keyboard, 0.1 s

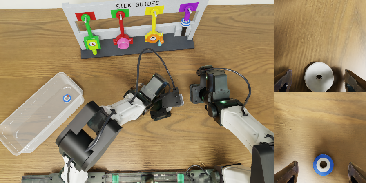R 242 846 303, -7 81 58, 99 -1 13, 57. L 119 888 235, 56 82 10, 18 0 -98, 57. Camera 904, 0 95 32, 100 0 0

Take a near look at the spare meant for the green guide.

L> x3
